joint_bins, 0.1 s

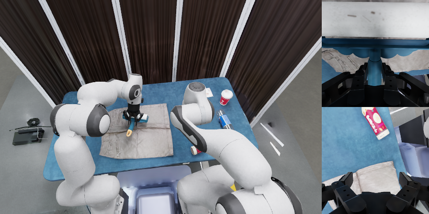R joints 16 -40 -10 -158 -5 117 71, 322 -213 266, -2 4 -100, -96 27 3, 85. L joints 3 22 -22 -115 6 104 -56, 436 104 121, -50 14 -86, -22 -97 -3, 26. Camera -164 -46 1181, 56 -3 -83, -6 -100 0

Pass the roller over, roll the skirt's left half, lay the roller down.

128 128 125 131 125 123 117 255 129 128 129 128 136 128 140 1
